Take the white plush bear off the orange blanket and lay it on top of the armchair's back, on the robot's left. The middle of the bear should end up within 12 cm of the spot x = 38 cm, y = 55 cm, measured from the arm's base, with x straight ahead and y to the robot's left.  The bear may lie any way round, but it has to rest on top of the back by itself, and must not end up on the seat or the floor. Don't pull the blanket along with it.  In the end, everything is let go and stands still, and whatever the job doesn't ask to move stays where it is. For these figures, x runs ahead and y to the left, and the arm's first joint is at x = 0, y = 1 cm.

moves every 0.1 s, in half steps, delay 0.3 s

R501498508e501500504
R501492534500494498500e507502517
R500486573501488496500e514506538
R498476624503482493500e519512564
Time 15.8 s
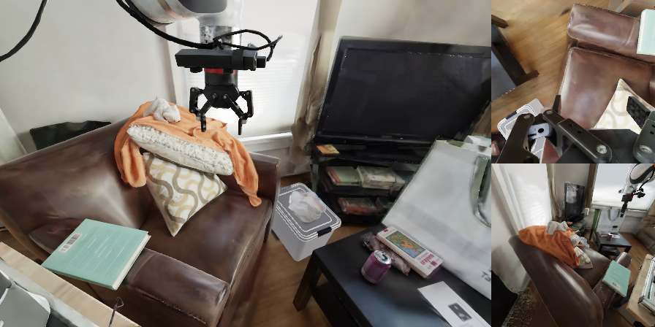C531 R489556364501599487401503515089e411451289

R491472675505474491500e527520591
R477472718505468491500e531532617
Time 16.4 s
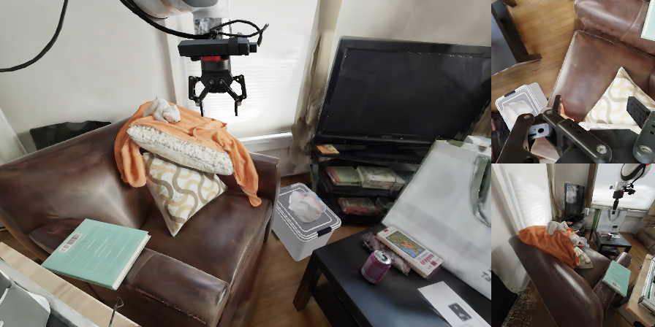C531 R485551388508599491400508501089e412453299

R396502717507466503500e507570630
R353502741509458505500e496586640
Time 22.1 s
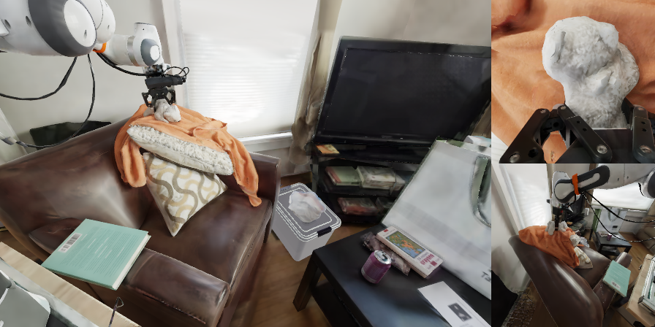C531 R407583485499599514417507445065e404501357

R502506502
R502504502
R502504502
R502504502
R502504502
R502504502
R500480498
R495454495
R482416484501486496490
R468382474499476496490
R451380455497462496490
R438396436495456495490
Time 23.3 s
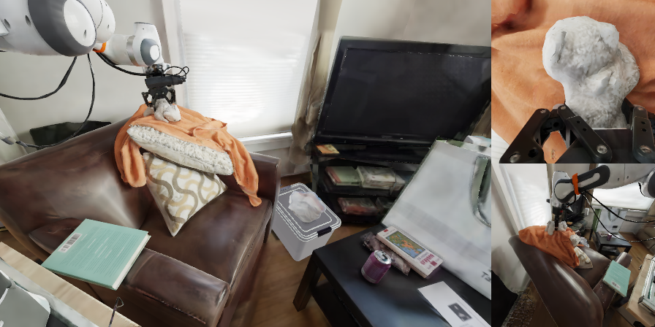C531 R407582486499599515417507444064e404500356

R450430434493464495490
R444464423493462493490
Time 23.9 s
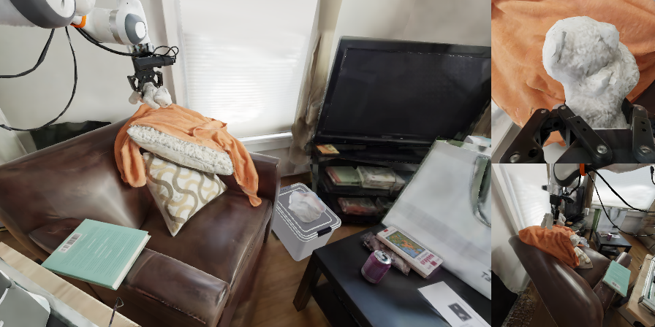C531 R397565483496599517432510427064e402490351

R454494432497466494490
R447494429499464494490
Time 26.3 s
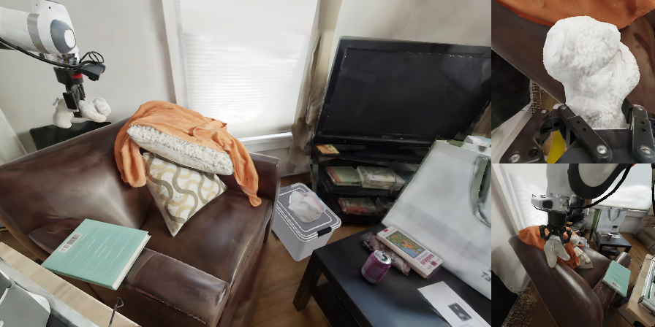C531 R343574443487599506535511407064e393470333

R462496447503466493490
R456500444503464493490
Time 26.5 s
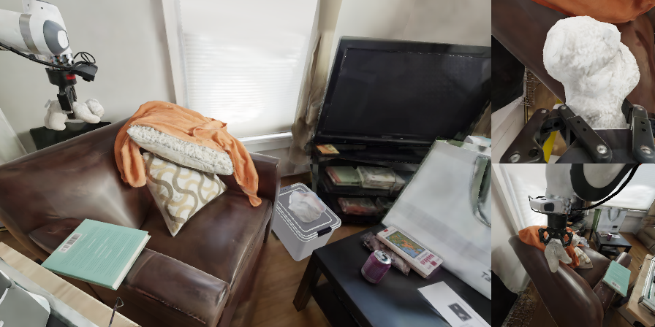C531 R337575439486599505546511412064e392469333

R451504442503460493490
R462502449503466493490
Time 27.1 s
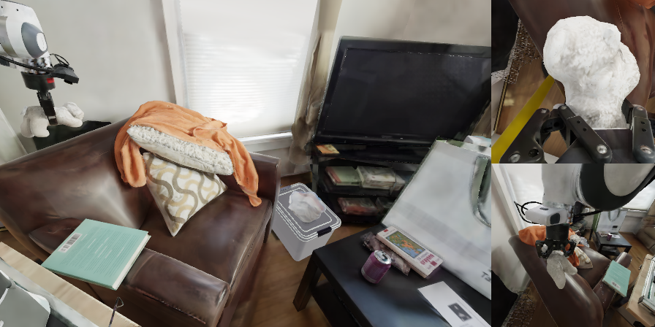C531 R324578429486599502567511427064e390469331

R473566469501488496490
R485564480501494496490
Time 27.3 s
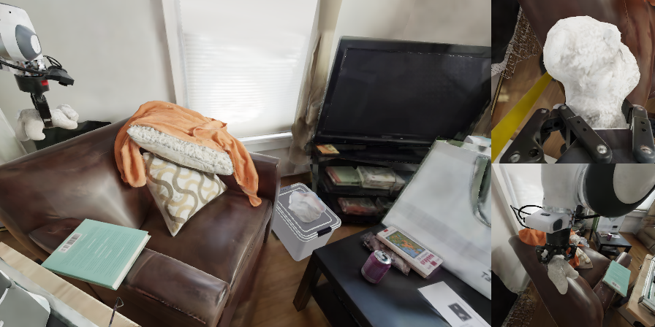C531 R321581426487599502572511431064e389469331

R492554489
R497542492
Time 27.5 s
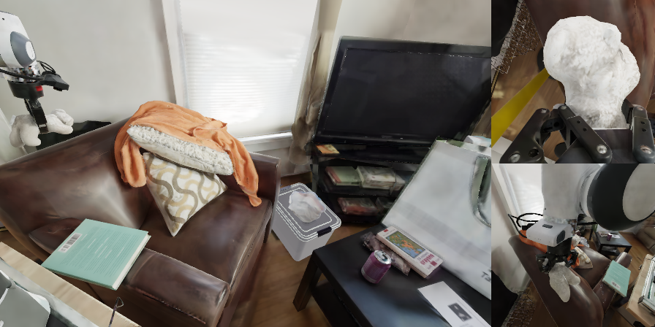C531 R318585423488599501575510434064e387470332

R499530494
R501522496
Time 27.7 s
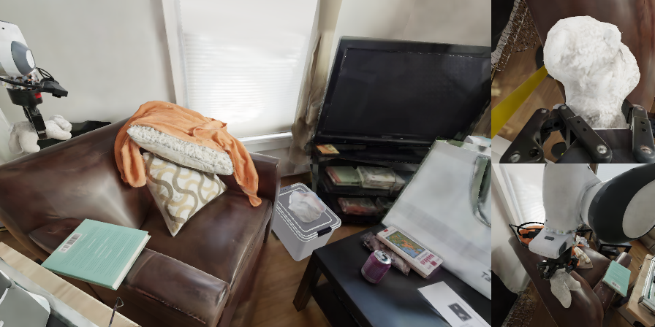C531 R316590421487599501576510436064e387472334

R504518497
R506516497
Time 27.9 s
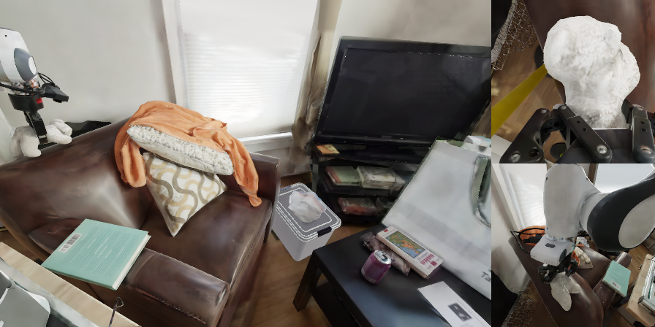C531 R315594421487599501576510436064e386473336

R508512497
R508514497
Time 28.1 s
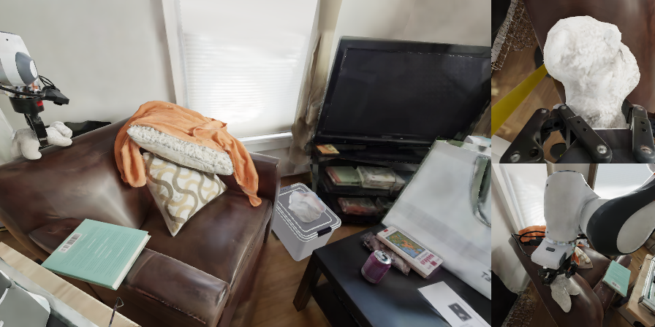C531 R315596420487599501576510436064e386474337

R508514497
R508512497
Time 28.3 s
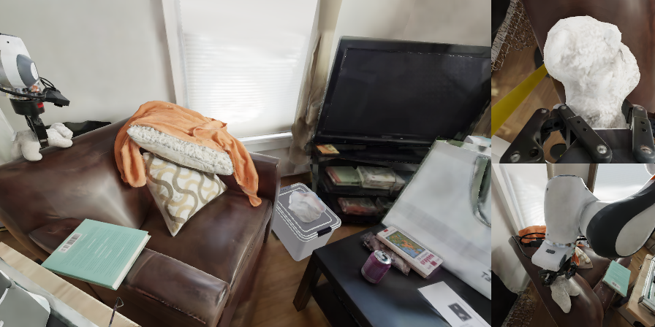C531 R315597420487599501576510436064e386475337

R506508497
R506506497
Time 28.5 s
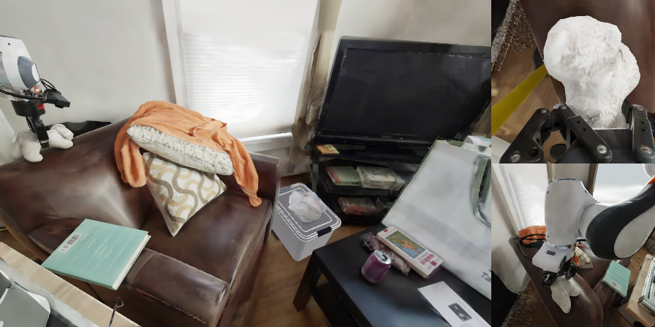C531 R315599421487599501576510436064e386475338

R506506497
R506506497
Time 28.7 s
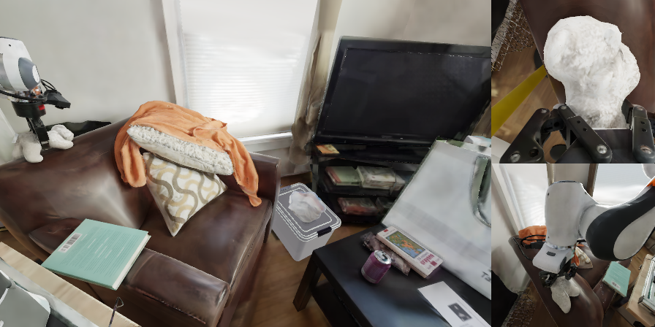C531 R315599421487599501576510436064e386475338

R506504497
R506504497
R506504497
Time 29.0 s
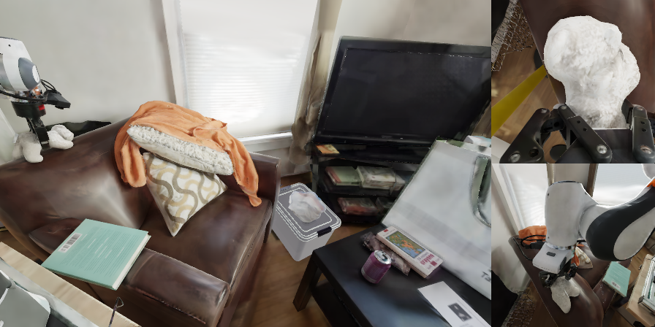C531 R315599421487599501576510436064e385475338

R506502497
R506502497
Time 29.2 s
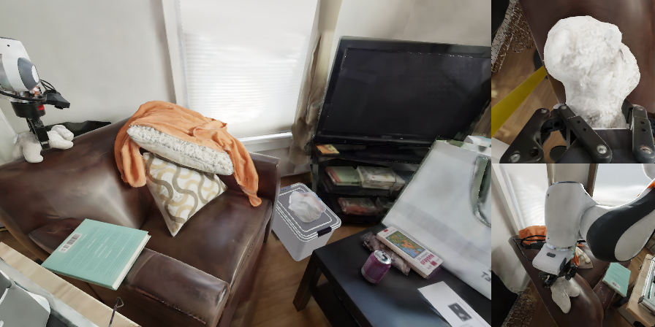C531 R315599421488599502576510436064e385475338

R506502497
R506502497500500500526
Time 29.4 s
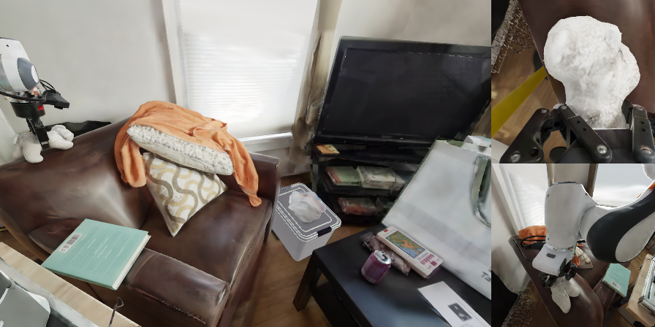C531 R315600421489599502576510436064e385475338

R506502497500500500526
R506502497500500500526
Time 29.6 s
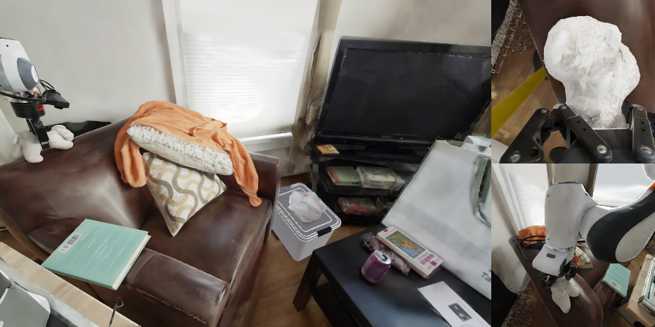C531 R315600421489599502576510436063e385475338

R505500495500500500519
R502496498500500500510
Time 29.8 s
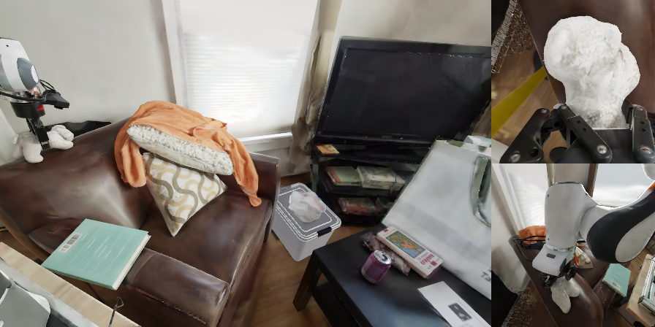C531 R315600421489599502576510436067e385475338

R498494498
R498492500
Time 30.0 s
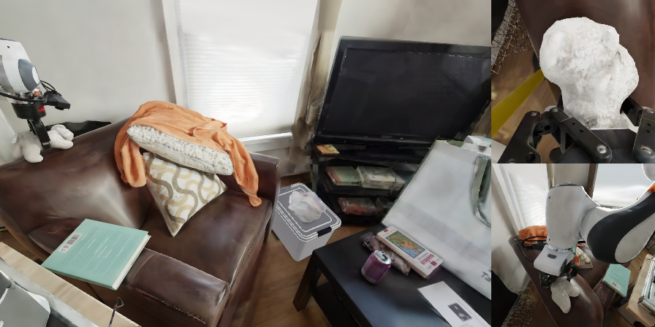C531 R316601420489599502576510436084e385475338

R498492500
R498492500
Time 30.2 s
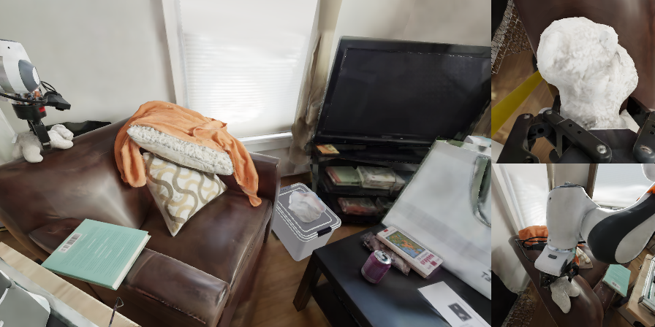C531 R316601420489599502576510436089e385475338

R498492500
R498494500
R500494498
hold
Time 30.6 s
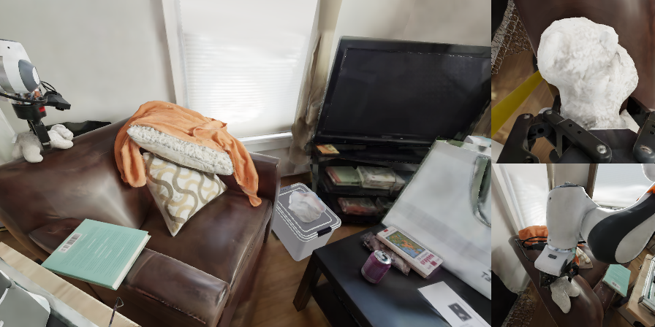C531 R316601420489599502576510436089e385475338

R503472495
R507448495
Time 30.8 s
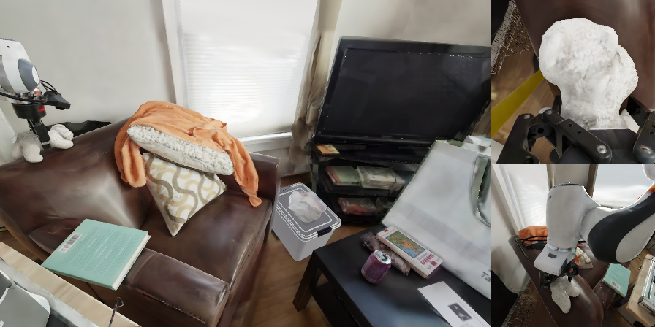C531 R316600420489599502576510436089e385475337

R513410494
R519380491
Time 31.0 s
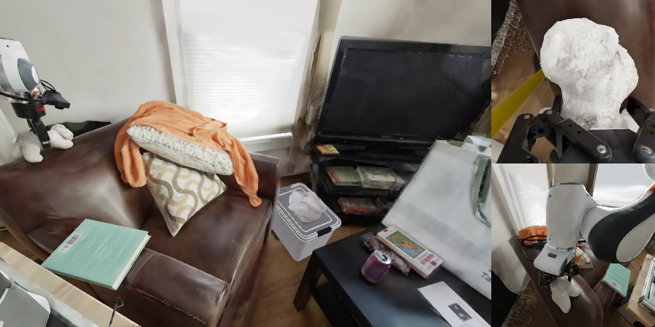C531 R316600421489599503576510436089e385475337

R523362489
R524354486
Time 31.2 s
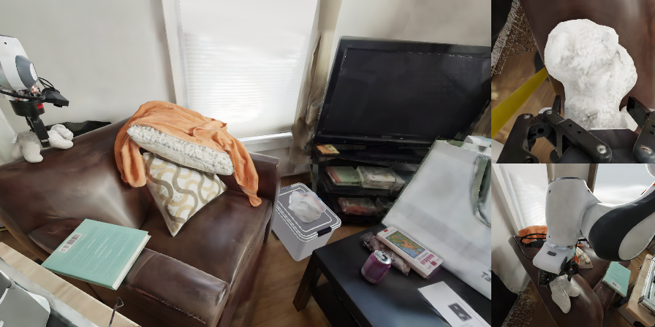C531 R316597421489599504576511436089e385473336

R518396487494498503500
R512442488494496503500
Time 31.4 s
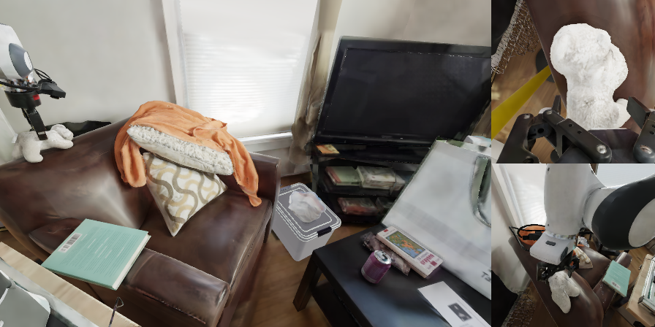C531 R316588421490599504576511436089e386470332

R506482489492496503500
R501506492492496503500
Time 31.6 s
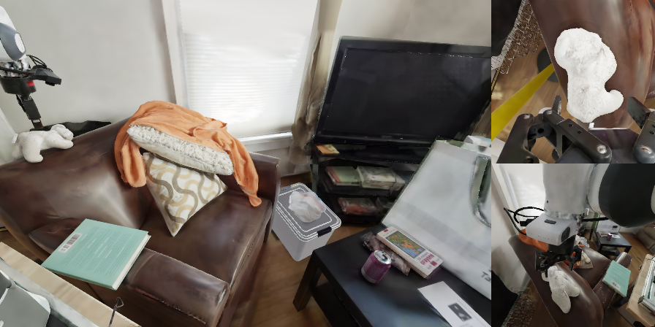C531 R318577421490599505575510435089e388466328

R501512494493496505500
R499510496493496505500
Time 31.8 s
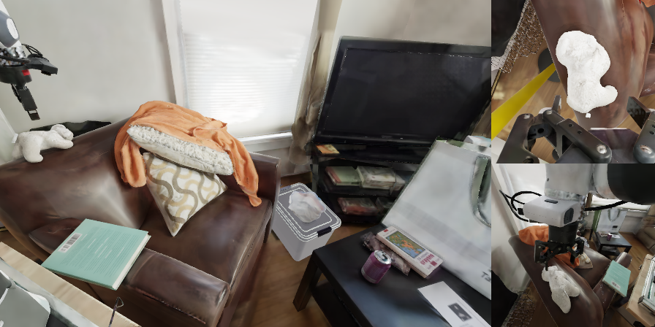C531 R319571421491599505575510435089e388464325

R499510496495498505500
R498506498
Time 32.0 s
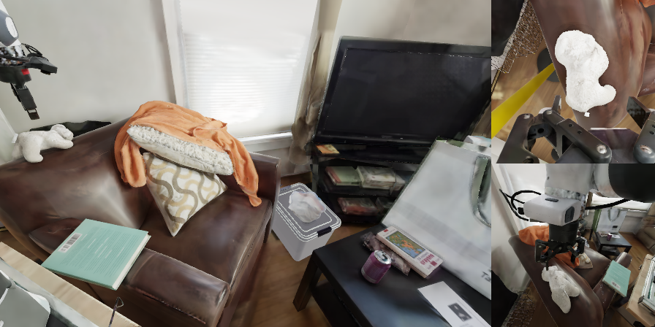C531 R319571420491599504576510435089e388464324

hold
R496498501
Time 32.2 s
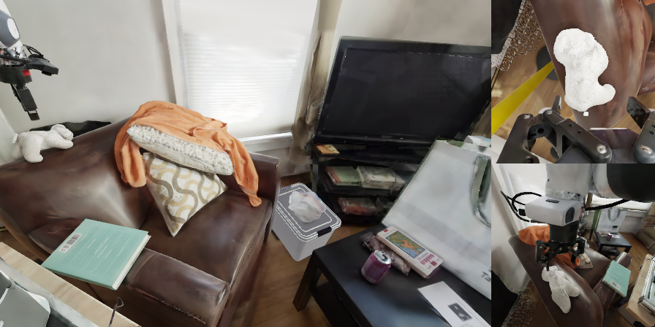C531 R319572420490599503576510436089e388464325

R496496503
R498496502
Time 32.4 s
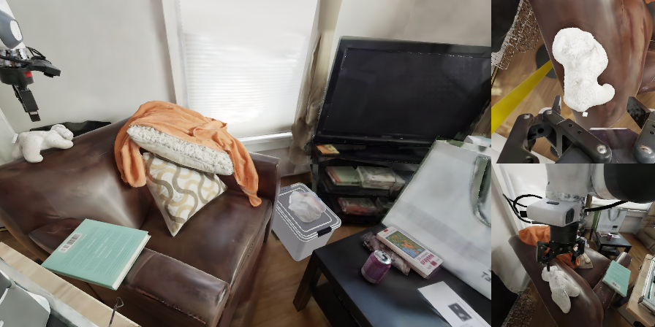C531 R319573419489599502576509436089e389464325

R499496504
R501498504
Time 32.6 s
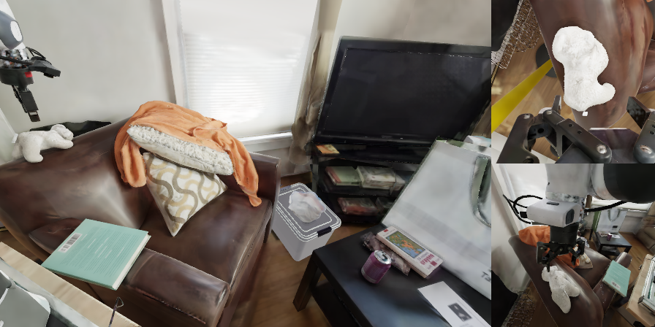C531 R319573419489599501576510436089e389464325

hold
hold
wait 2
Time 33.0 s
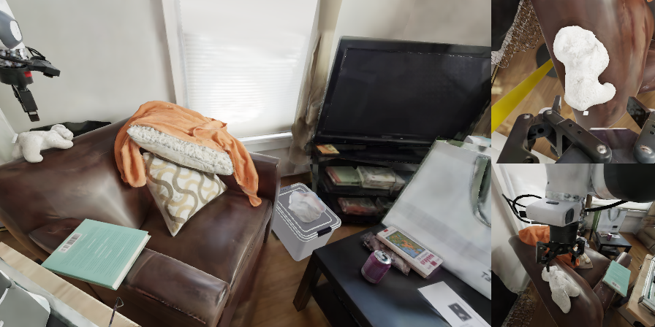C531 R319573419489599502576510436089e389464325

hold
hold
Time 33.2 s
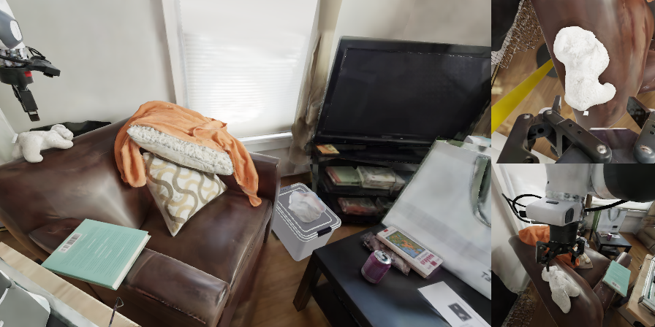C531 R319572419489599502576510436089e389464325

hold
hold
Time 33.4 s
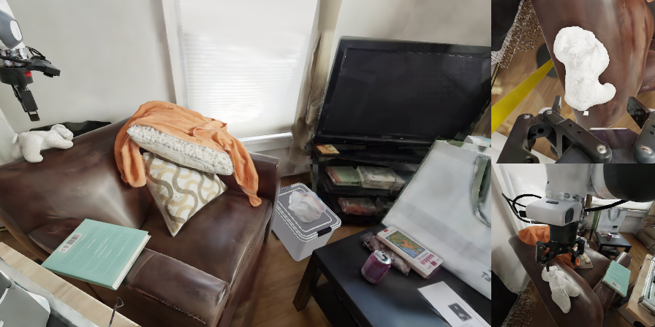C531 R319572420489599502576510436089e389464325

hold
hold
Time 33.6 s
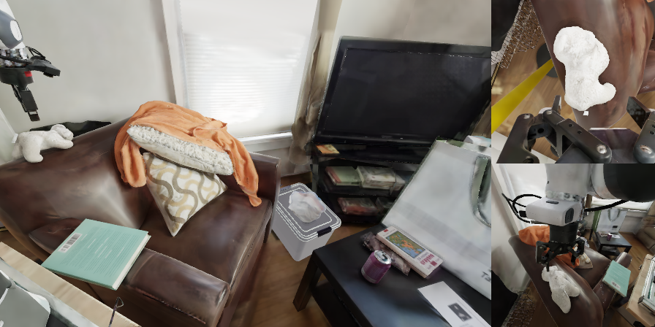C531 R319572420489599502576510436089e389464325

hold
hold
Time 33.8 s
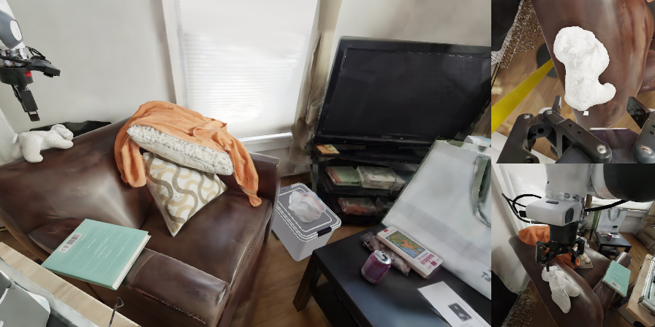C531 R319572420489599502576510436089e389464325

hold
hold
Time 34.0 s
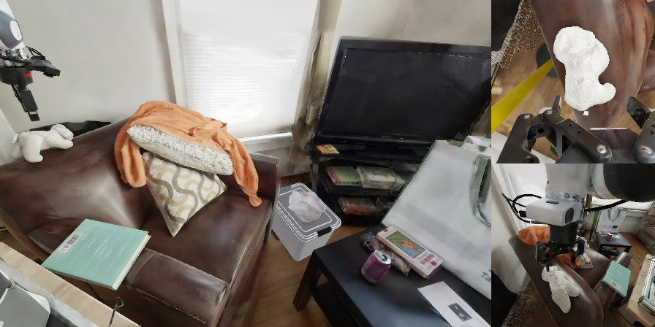C531 R319572420489599502576510436089e389464325

done
